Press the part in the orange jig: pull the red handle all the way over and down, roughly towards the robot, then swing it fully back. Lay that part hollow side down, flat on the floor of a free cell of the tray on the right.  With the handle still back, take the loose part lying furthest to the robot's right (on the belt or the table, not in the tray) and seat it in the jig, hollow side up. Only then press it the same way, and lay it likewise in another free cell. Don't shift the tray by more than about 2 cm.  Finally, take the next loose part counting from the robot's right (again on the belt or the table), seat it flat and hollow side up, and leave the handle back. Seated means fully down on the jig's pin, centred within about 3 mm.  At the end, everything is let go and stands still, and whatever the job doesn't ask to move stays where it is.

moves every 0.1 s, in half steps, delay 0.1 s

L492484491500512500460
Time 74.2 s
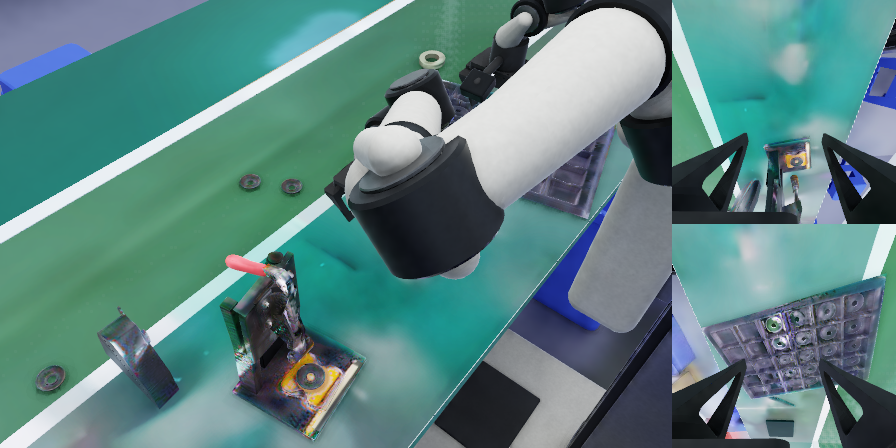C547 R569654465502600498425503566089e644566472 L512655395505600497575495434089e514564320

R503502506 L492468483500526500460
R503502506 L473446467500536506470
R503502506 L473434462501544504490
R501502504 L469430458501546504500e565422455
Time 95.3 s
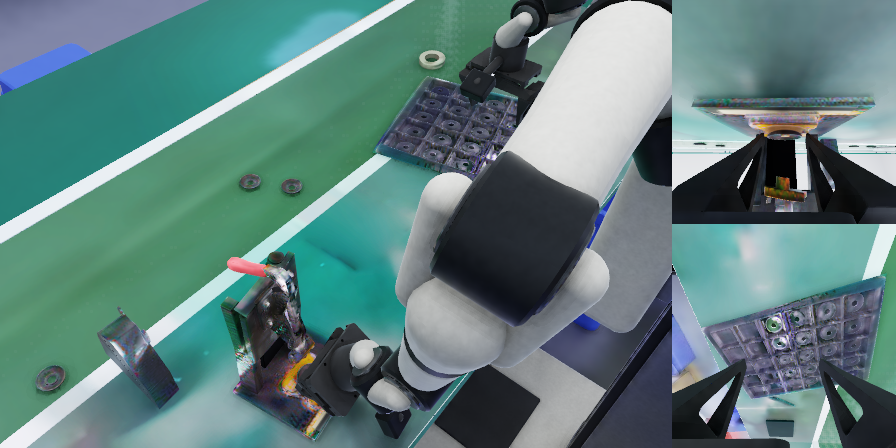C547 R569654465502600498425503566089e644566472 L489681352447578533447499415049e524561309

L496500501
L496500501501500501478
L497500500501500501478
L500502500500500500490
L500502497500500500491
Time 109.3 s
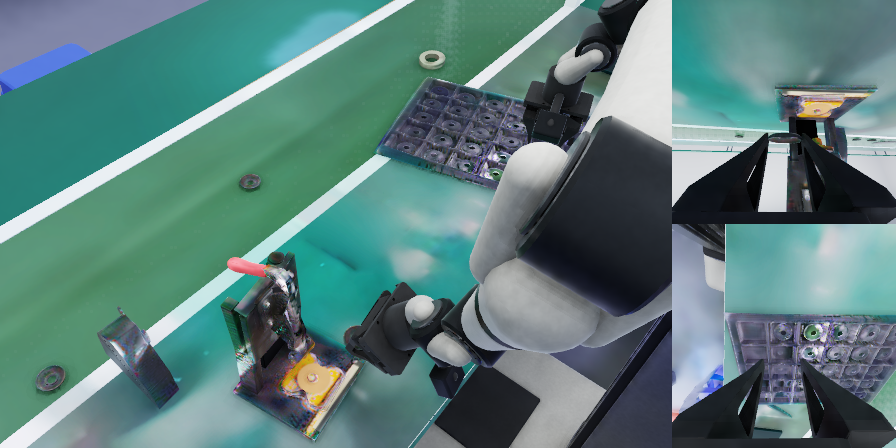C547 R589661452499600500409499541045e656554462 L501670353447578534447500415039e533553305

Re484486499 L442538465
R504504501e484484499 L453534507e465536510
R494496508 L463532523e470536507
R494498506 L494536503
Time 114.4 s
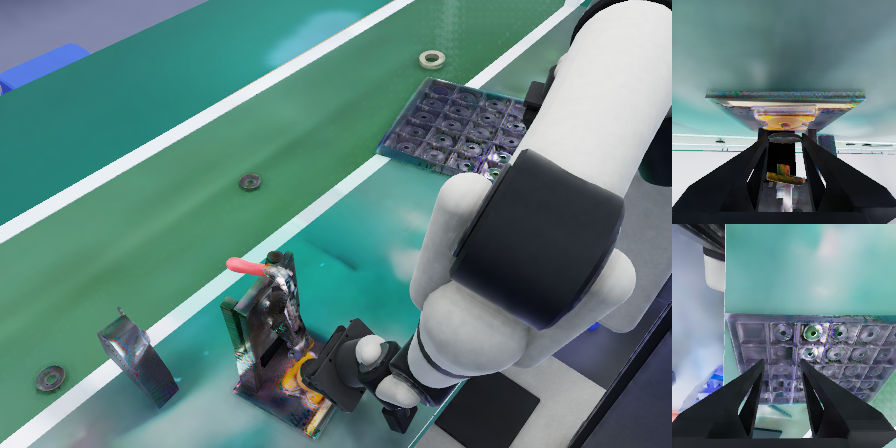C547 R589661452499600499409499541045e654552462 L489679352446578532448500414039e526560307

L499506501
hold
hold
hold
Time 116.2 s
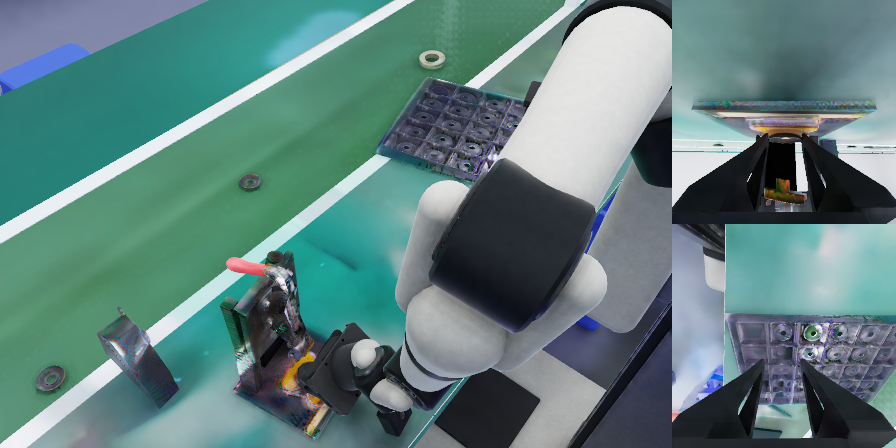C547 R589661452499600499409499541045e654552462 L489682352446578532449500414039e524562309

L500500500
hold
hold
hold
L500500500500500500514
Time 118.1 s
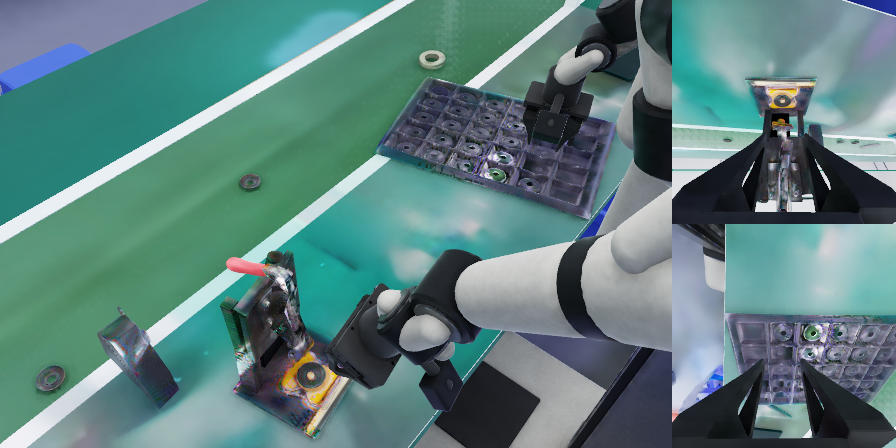C547 R589661452499600499409499541045e654552462 L499649344462590521449498414044e557540296

L493382513489500475500
L472386528487500473500
L460400534483500472500
L433428549483504472500
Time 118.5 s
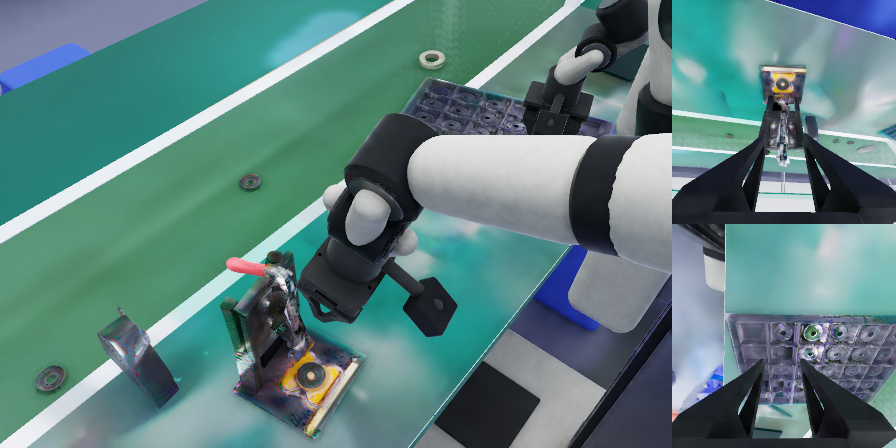C547 R589661452499600499409499541045e654552462 L493624348479597511450499413044e555538297

L421454556483504469500
L433486552490504479500
L455504542497504489500
L486512517497502492500
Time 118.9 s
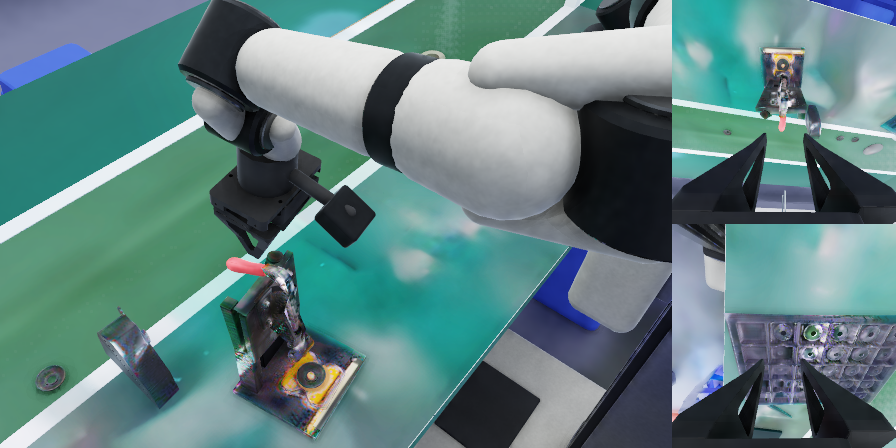C547 R589661452499600499409499541045e654552462 L479618358493600504449500414044e536541304

L492502506
L504502501
hold
hold
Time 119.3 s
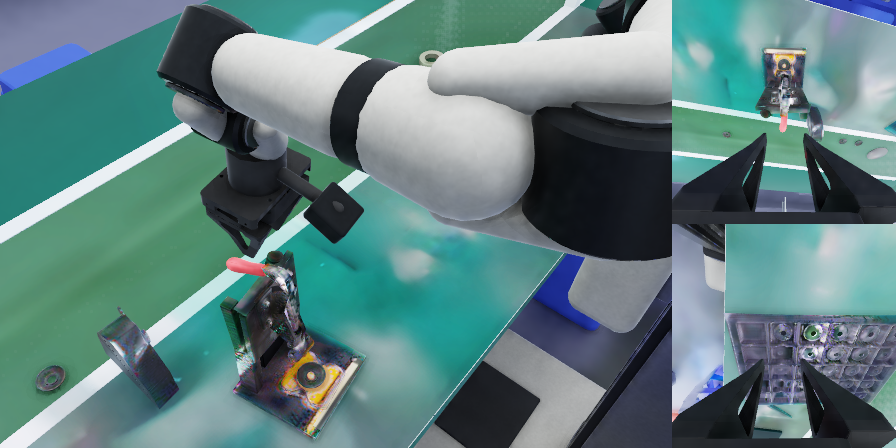C547 R589661452499600499409499541045e654552462 L477618358493600504449500414044e533542305

L504500499
hold
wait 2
L482514513500500500495
L463528525500500500495
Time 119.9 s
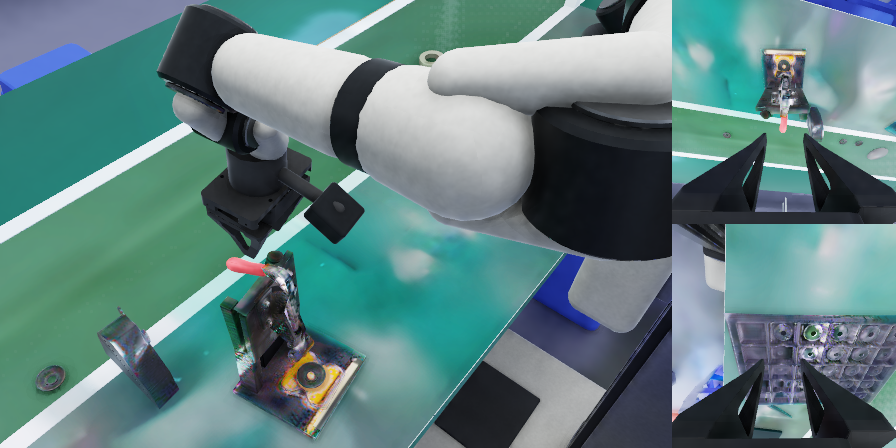C547 R589661452499600499409499541045e654552462 L477618359494600504449500414042e530544307

L449556537500500500495
L445574541500500500495
L465584532501500499495
L487582521503500497495
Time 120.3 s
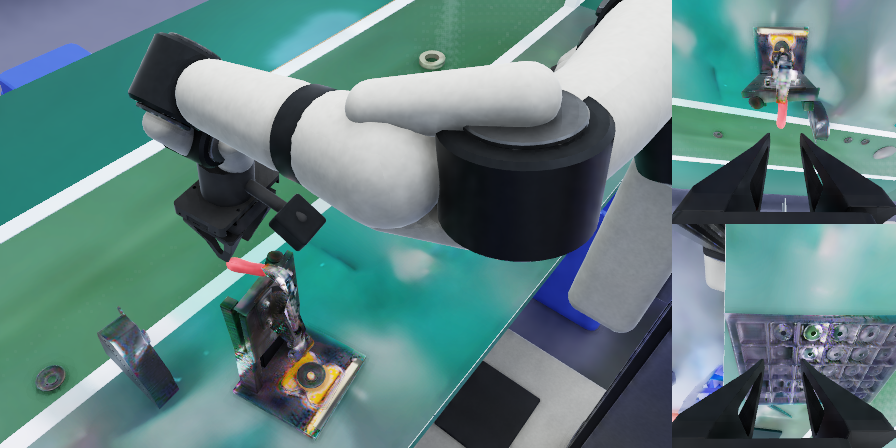C547 R589661452499600499409499541045e654552462 L466631365493600503449499414034e522551312

L497564508
L497548506
L499524504501500499495
L499508504501500499495
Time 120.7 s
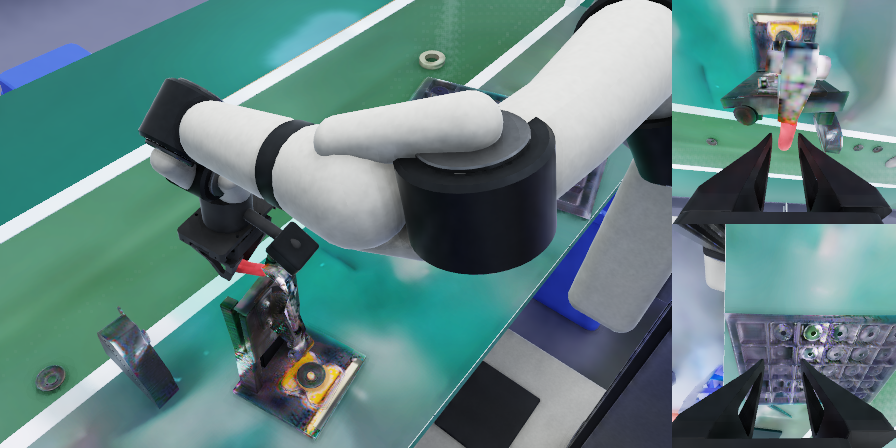C547 R589661452499600499409499541045e654552462 L466641366494600502448499414028e518555313

L499502504
hold
hold
hold
L499500501501498501495
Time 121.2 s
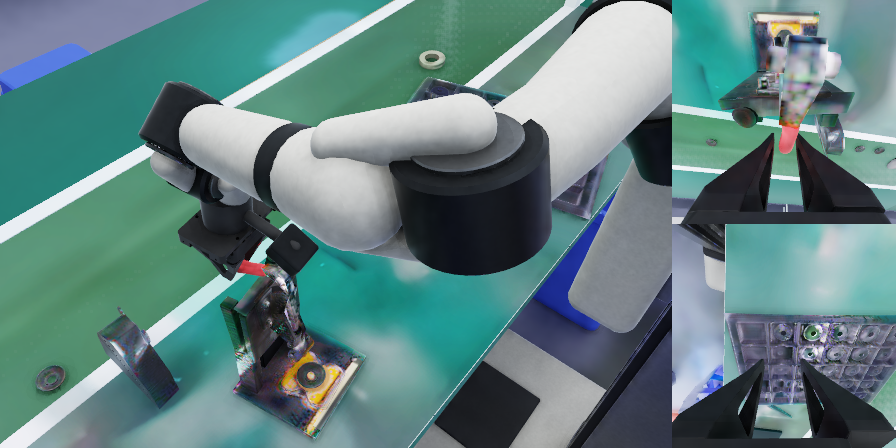C547 R589661452499600499409499541045e654552462 L466641366494600503448499414026e518556314

L499500501501498501495
L500500500500500500495
L500498500500500500495
L500498500500500500495
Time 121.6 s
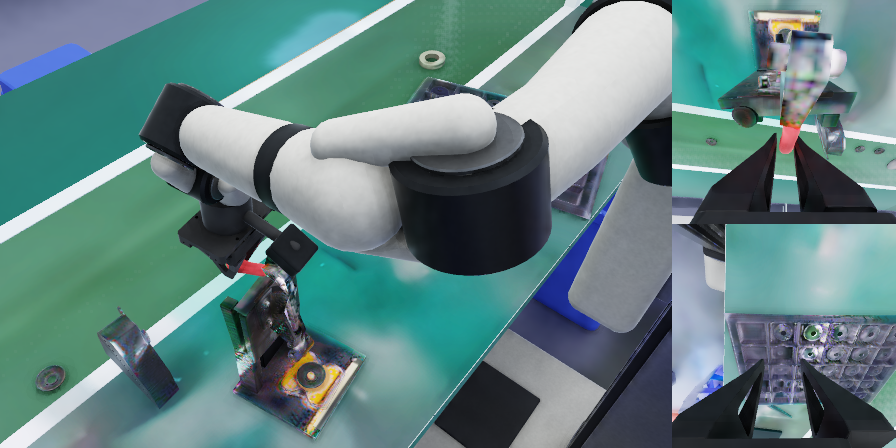C547 R589661452499600499409499541045e654552462 L466641366493600503449499414017e518556314

L500498500500500500495
L500500500500500500495
L501500501500500500495
L501500501500500500495
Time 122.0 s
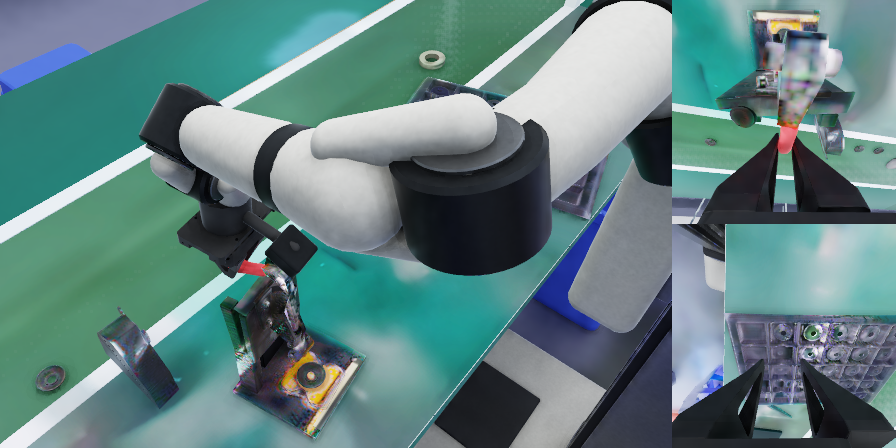C547 R589661452499600499409499541045e654552462 L465641366493600503449499414015e518556314

L500500500500500500508
L500488500
L497476503
L503458503504500504500
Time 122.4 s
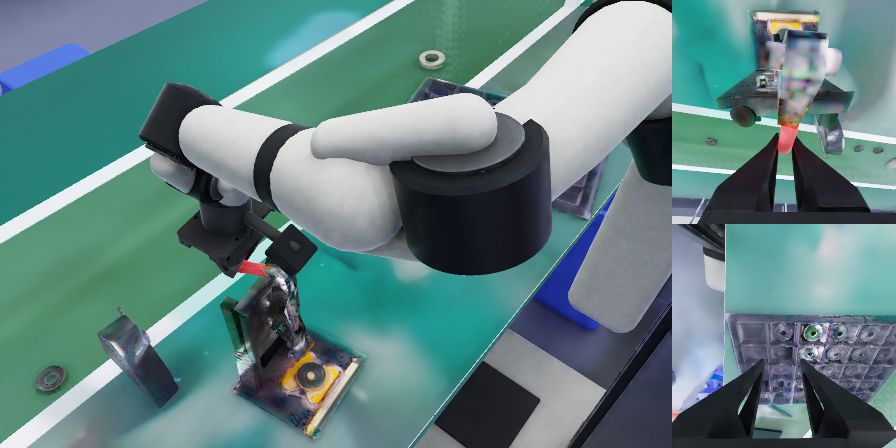C547 R589661452499600499409499541045e654552462 L465640366494600503449499414015e519554313

L506448500504502507500
L510442499506502508500
L517444494506500508500
L524448490507500507500
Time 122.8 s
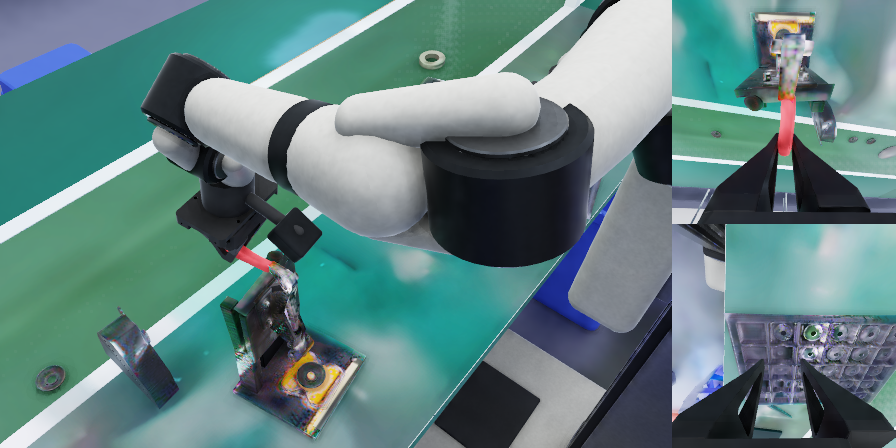C547 R589661452499600499409499541045e654552462 L467630365488599505449498414015e524549310

L528452489506500506500
L534460483506500506500
L537464480507500507500
L542472477506500506500
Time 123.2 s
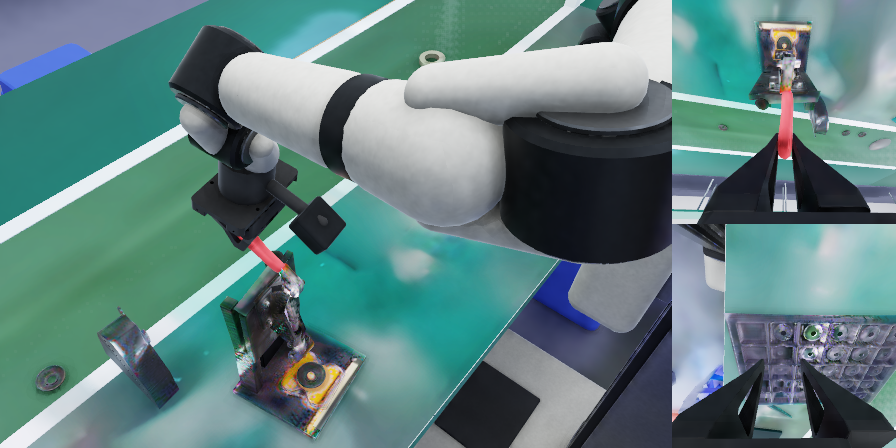C547 R589661452499600499409499541045e654552462 L473622362484598509449499414015e533543305

L544478476504500507500
L545486475504502507500
L547492473504502507500
L547500473504500507500
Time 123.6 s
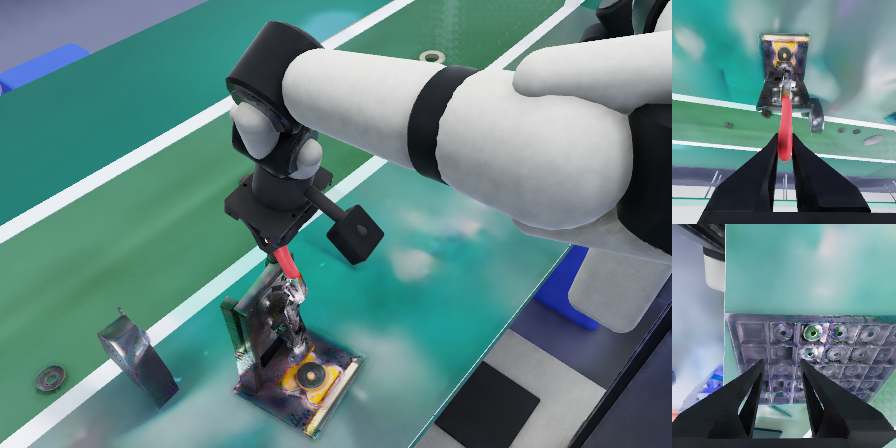C547 R589661452499600499409499541044e654552462 L482619357479597511448499414015e545538300

L547506473506500506500
L545514475506500506500
L542520475504500507500
L541528476504500507500
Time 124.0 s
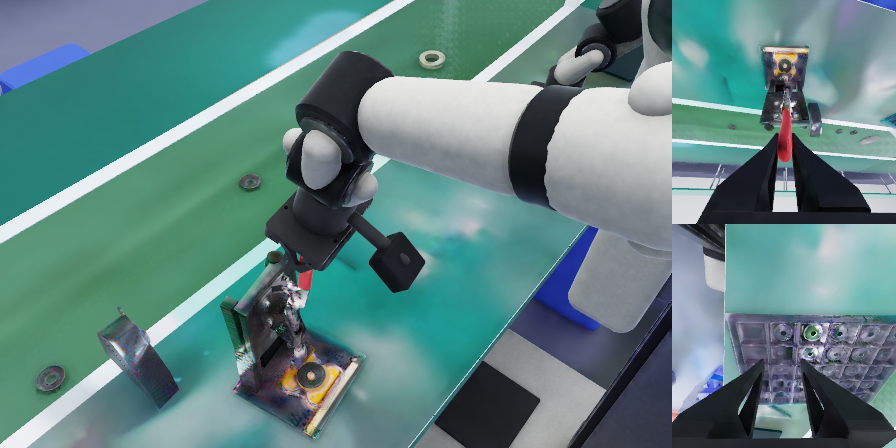C547 R589661452499600499409499541044e654552462 L490622352474595515448499414015e556536297

L537534477504500507500
L531538480503500506500
L527542482503500506500
L521548484504500504500
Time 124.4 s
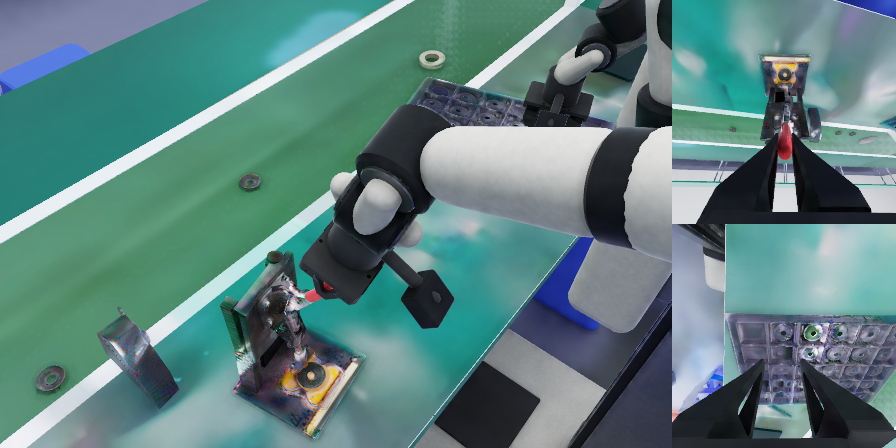C547 R589661452499600499409499541044e654552462 L496630348468593518448499414016e564537295

L518552487504498504500e509520492
L510556493503500506500e494522492
L500554497500502506500
L492542503500502506500
